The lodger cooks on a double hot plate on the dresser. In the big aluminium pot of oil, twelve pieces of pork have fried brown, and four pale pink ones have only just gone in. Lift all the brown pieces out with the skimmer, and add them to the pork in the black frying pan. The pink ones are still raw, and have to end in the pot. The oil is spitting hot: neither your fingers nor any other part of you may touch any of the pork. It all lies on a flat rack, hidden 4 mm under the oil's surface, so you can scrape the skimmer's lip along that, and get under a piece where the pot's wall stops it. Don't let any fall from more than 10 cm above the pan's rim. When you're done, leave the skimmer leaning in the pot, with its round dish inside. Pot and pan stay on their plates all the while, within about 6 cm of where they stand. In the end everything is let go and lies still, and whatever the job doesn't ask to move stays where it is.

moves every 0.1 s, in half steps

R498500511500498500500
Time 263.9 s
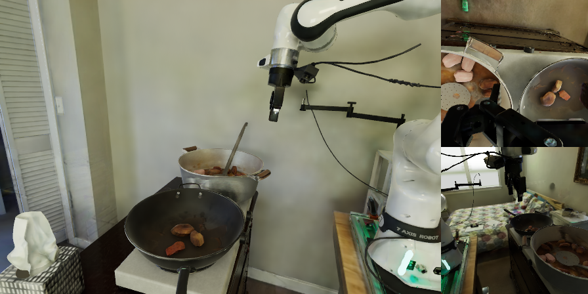C516 R543532433489599487485486402088e652453379

R495500521501494502500
R490500551501486504500
R483500582502478506500
R473502623501466509491
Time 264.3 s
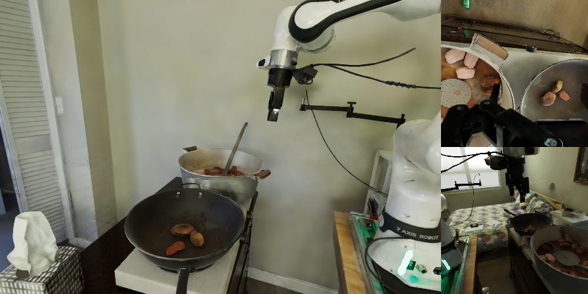C516 R543532439488598487491485401087e649452381

R464504652503458510491
R454512676504450512489
R447518689502446513500
R442526690502442513492
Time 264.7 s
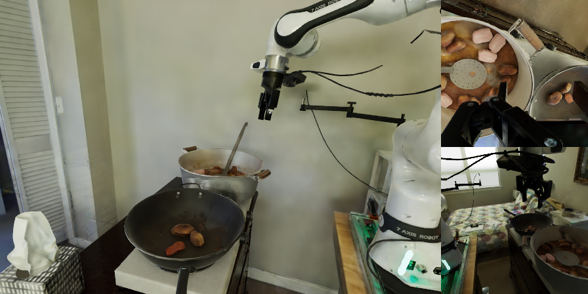C516 R540534462484597484515487402075e636450390

R439532689503440515500
R440538684505438514492
R441542678505438514500
R448548671504438512492
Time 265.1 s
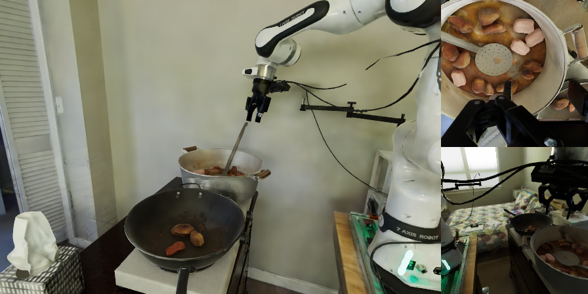C516 R534540487480596482543492410066e614453402

R455552666503438510500
R459560658501436512493
R461566654501436512500
R459572645501436514493
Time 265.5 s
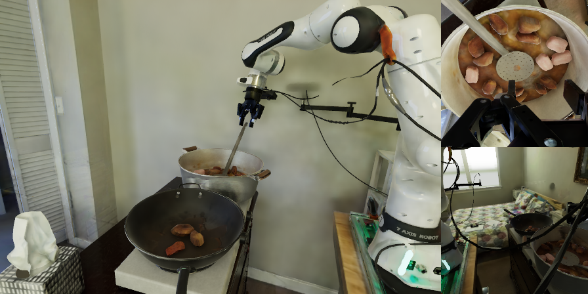C516 R530549508480595477568497427057e595465417

R459578638501436514495
R461580624501438514492
R463578613501442514500
R466566593501450514500
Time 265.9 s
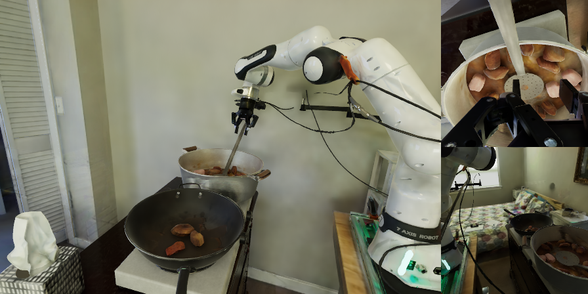C516 R526562525482594473586502448049e587483434

R470556578499456513500
R475536558500466510500
R479520542501476509500
R482506526500484507500
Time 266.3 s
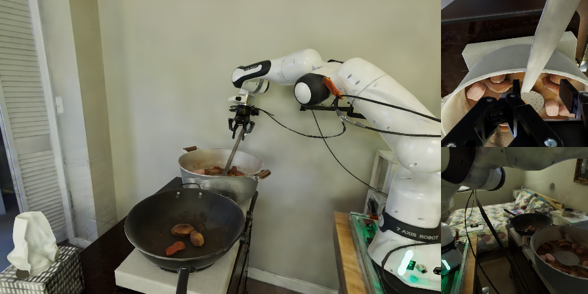C516 R524570533483594470592504461049e586498445

R485494513500490507500
R489488505499492506500
R492486503497494507500
R494486502497494507500
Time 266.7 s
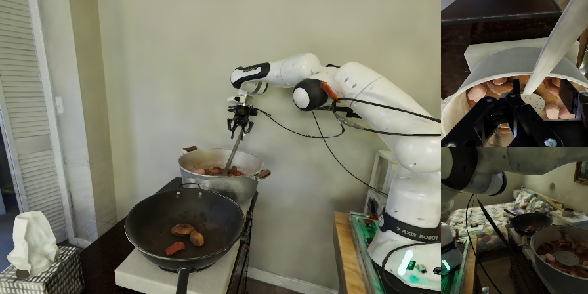C516 R523570534484594471593505464049e586501447

R496488501497496507500
R497492502
R497496500
hold
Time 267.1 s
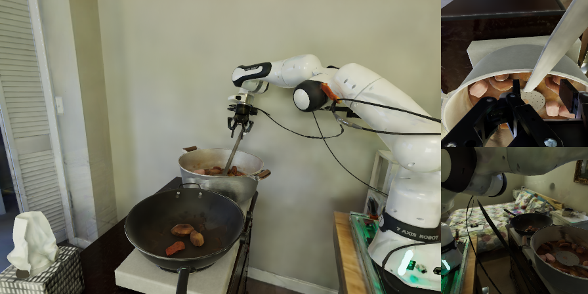C516 R523569535481593470593507465049e587502448

hold
hold
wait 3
R503514500500502497500
R504528499
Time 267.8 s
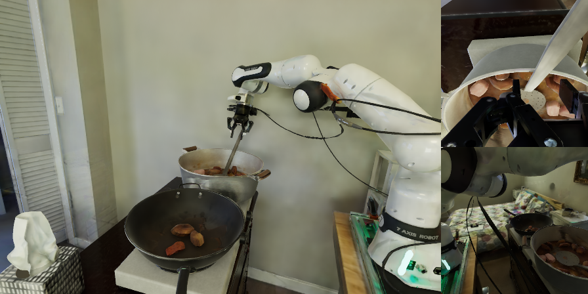C516 R523570534481593469593507465049e587503448

R506542501499504496500
R507552503498504494500e493510500
R505556504501506494500
R503556508502506496500
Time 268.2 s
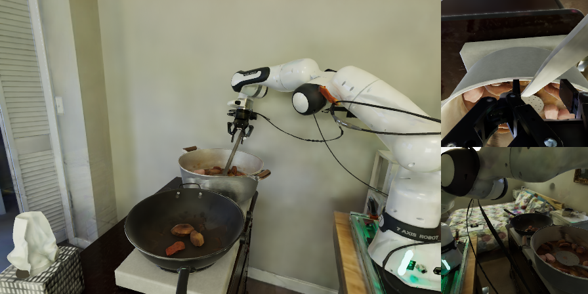C516 R524576533483593467593504464049e587505449

R501546509503506498500
R500536507503504498500
R497522507504504499460
R497512507504504499460
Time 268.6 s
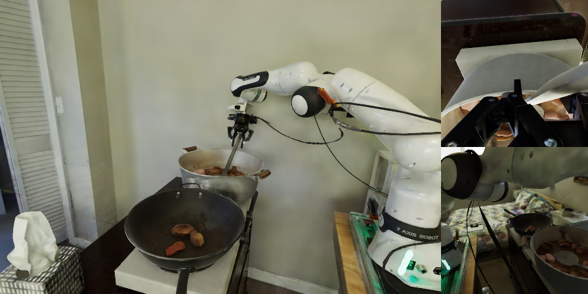C516 R524581534484593467593503464041e586507449

R497506507504502499460
R497504507504502499465
R497504507504502499475
R497504507504502499480
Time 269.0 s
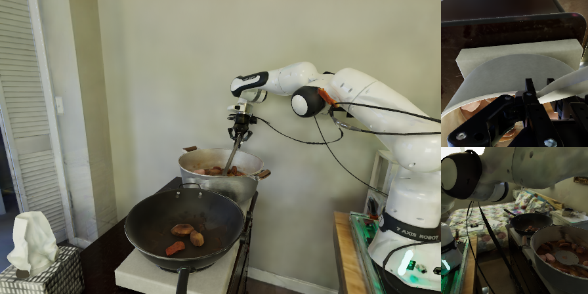C516 R524581534484593467593503464021e586507449

R497504507504502499480
R499504506504502499480
R501504504
R504504505
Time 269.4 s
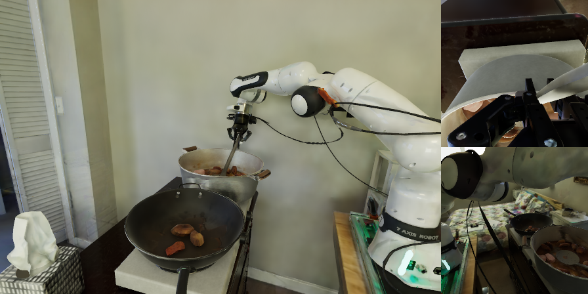C516 R523581534483593468593504464021e586507449

R505502504
R508502504
R508502504
R507502503
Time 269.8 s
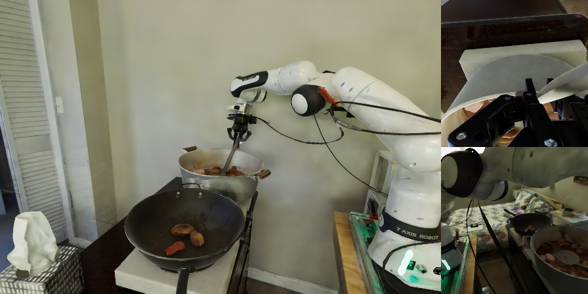C516 R523581534483593468593505463021e586506448

R507502503
R507502503
R507502503
R507502503
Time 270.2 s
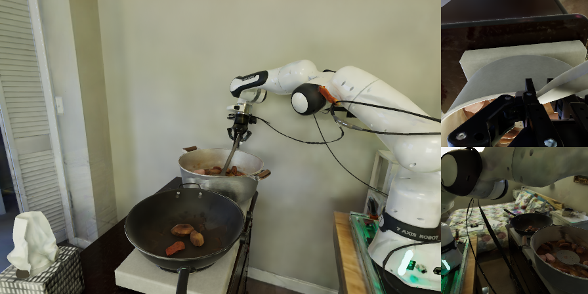C516 R523581534483593469593505463021e585505448

R507502503
R507502503
R507502503
R507502503
R507502503
R507502503
R507502503
R496476505509496496490
R487448507520490493490
R469424505529480492490
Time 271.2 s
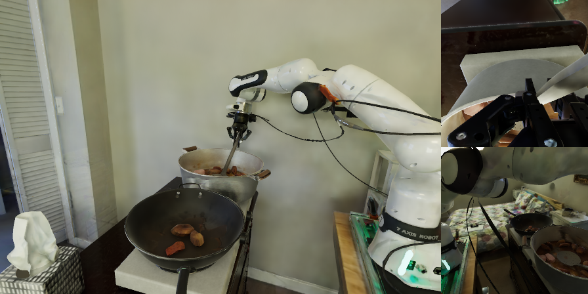C516 R523579536486596474594504465021e584503446

R453406497531472492490
R440402482530466493490
R434406474528462495490
R432422468524458495490
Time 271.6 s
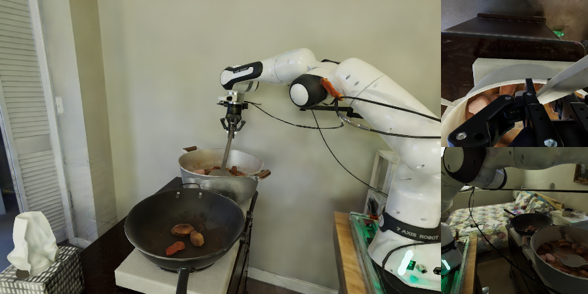C516 R515568537494599491598504481021e580498440

R435436465519458496490
R445460461512462499490
R454478460506466501490
R474510457496476501490
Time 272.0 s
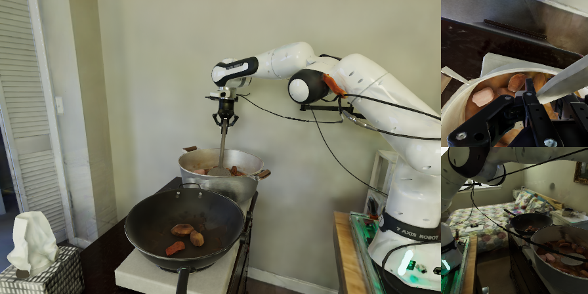C516 R506563534496600499600504499021e577495435

R489536454488486501490
R497534431488492501490
R498520408490494503490
R495500383491496501490e522398432
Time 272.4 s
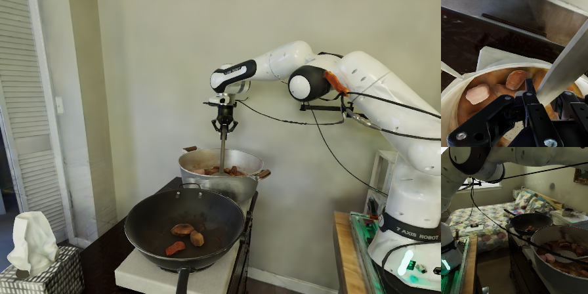C516 R506570529498600498600502502021e576491432

R496482365491496501490e533386422
R505476363489500505490
R520480364486506505490
R567494378481526511490
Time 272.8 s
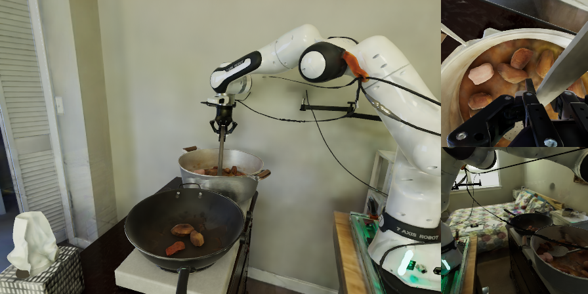C516 R505568518495600500600505503021e579479423

R610508386477546516490
R605518392473540514490
R585520392471528511490
R513514409472496498490
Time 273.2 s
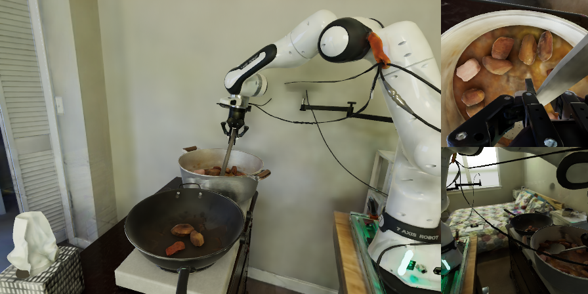C516 R516570511488599498598512485021e587469418

R451510425472470488490
R391510438473444480490
R354514452476426473490
R368518472477432475490
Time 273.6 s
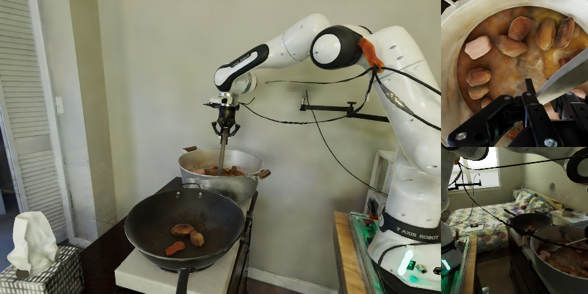C516 R503569506495600492600506505021e582475420

R388530472475440476490e408680588
R456536480471472484490
R516538488470498492490
R572552505460526499490
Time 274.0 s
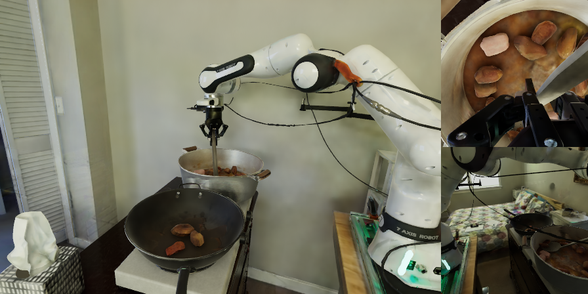C516 R496572508502599488599500517021e575489429

R604558511452542505490
R594564511444540504490
R573566509442532502490
R547534503454522501490
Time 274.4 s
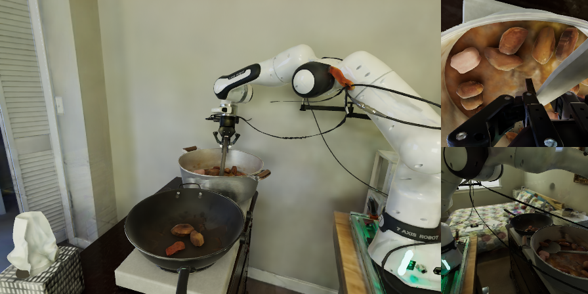C516 R509583514494595469600505495021e580494437

R531502502464514499490
R514458499479506498490
R506422498490502500490
R501390492493502500490e516486505
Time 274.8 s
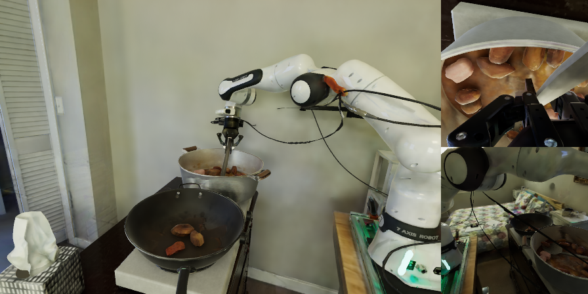C516 R512583518492593464599504489021e582500443

R505368489494506502490
R509354481493512500490
R510348476494516502490
R504350458493520500490
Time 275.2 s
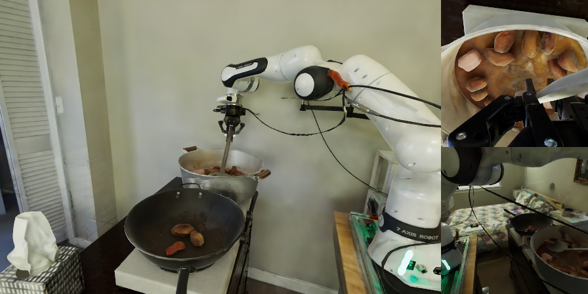C516 R513567520490594468599505484021e584494441

R498354440493520500490
R494368410490520500490
R490380387489520498490
R483396357490520497490
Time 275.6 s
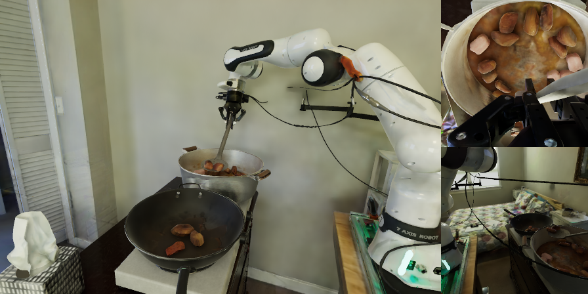C516 R512551513487594469597505475021e587483435

R479408340493520497490
R473422322498518497490
R473430309500518497490
R474440299506516495490
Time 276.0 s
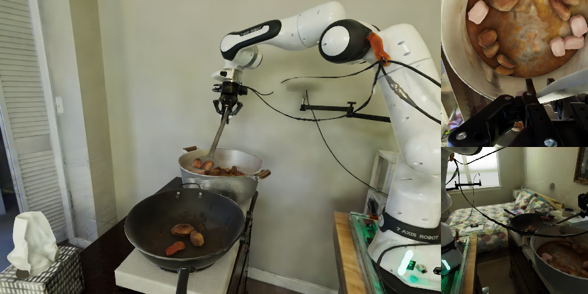C516 R505542492488596473595503469021e591469420

R476446296513516493490
R477452297520514490490
R478454302526512488490
R481456314535512487490
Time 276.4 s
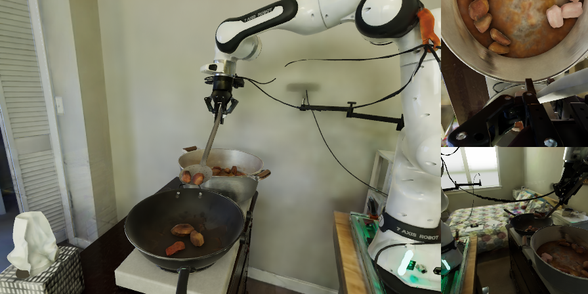C516 R499538465495599487594501466021e598458403

R483456330538510485490
R485456346544510483490
R484456361549510482490
R480456374553510481490
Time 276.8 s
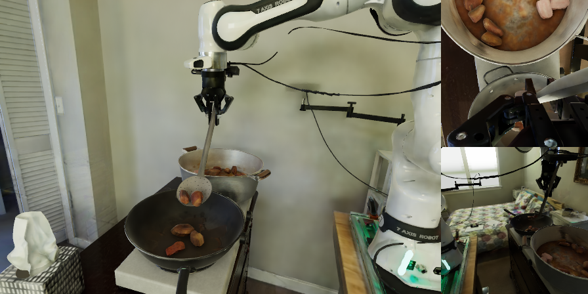C516 R495534441505599514594500467021e604453393

R481456381555510477490
R483454391554510476490
R483452401553512474490
R478454422548512478490
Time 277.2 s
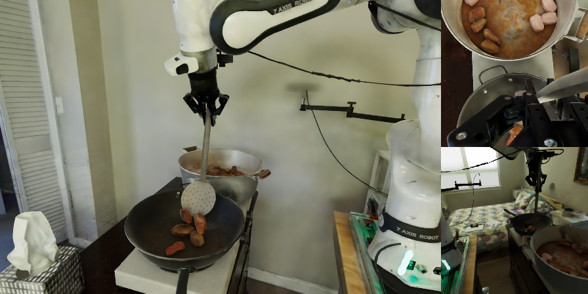C516 R493531422514589543595500469021e601454387

R473458438542514480490
R477470468527514486490
R483476490513516491490
R493478507504518495490
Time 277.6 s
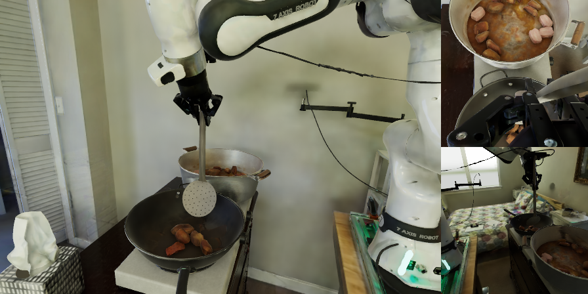C516 R489529415519581556595499470021e594456384

R499476513500518497490
R504474512499516498490
R506476508499516498490
R505478506499514498490
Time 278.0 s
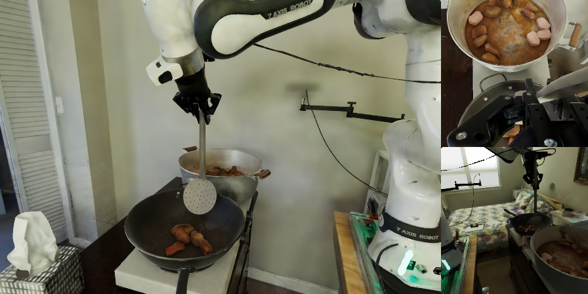C516 R489528416521580556594498467021e593457384

R501482502497510500490
R499488498497506500490
R499494496
R501498494
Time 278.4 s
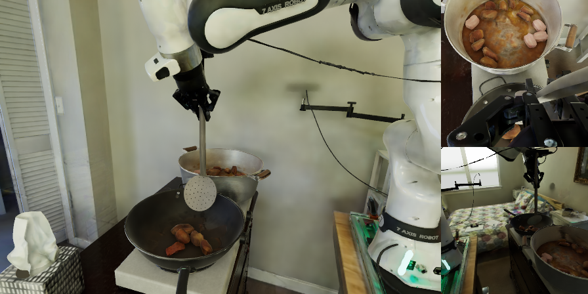C516 R489526417523580555593498463021e591458384

R501500494
R502502496
hold
hold
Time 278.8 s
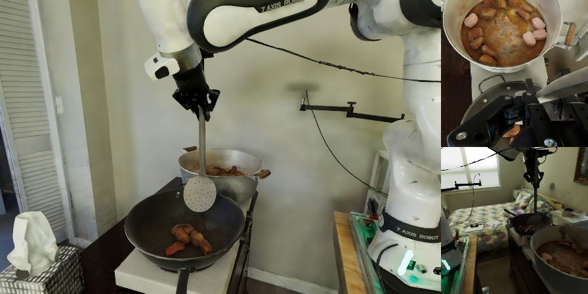C516 R489526416524581554593498463021e591458384

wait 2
R516498515494504505490
R530496528487510509490
R553494553478518518490
R570490573473522524490
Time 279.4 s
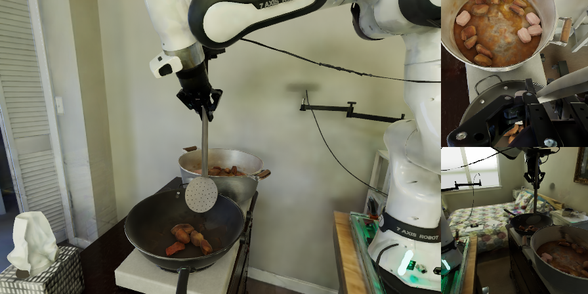C516 R492526420525585547590497457021e594457386

R588488592466526532490
R601488599464528536490
R612494607462526540490
R614500610462526540490
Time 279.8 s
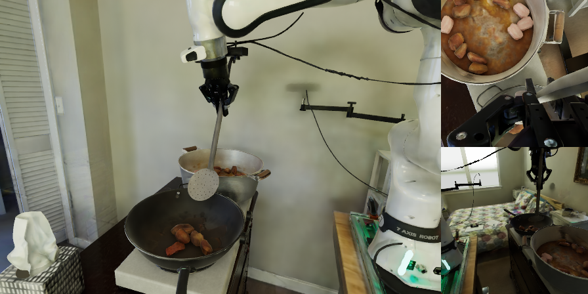C516 R505525436518595526580501441021e607452389

R614508613463524541490
R609516616465522540490
R599524623469518539490
R590532628471516538490
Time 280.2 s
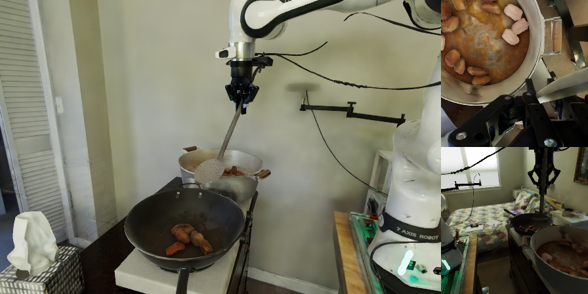C516 R519526453506600507571501430021e620450390

R577540634475512533490
R567544641477508529490
R554552646484504522490
R541562653488502518490
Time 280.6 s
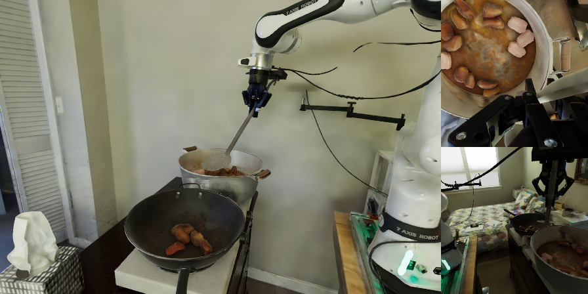C516 R534532477491599492564500423021e621450395

R528574658495498511490
R518582662499496506490
R508588657503492500490
R501592652506490498490
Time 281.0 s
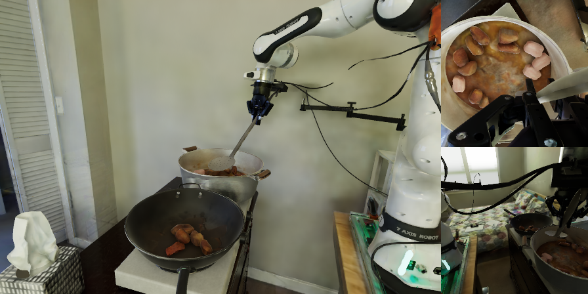C516 R540544497489599489563499423021e611454405

R492594636509488496490
R489594624511486495490
R481588597511486495490
R476580576509488496490
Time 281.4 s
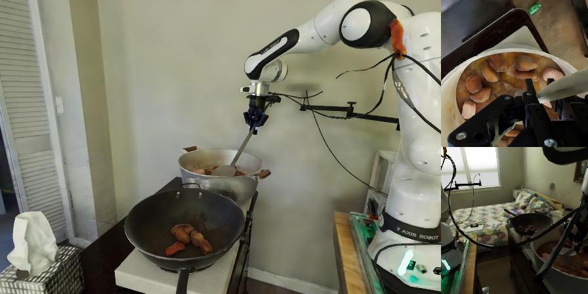C516 R540558512493599492566498425021e600461415

R468566541507490500490
R462556515506492501490
R448534486505494504490
R435516465504494505490
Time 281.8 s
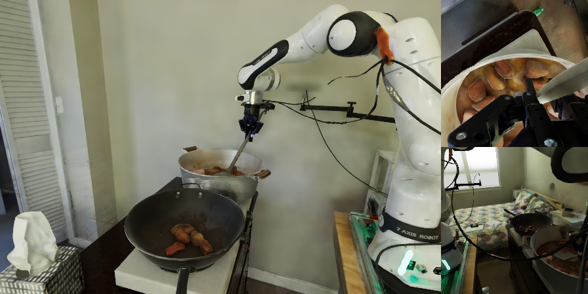C516 R535566513495600492568498427021e594465418

R425506451504496505490
R423504445
R407510483497480500490
R396512521489464495490
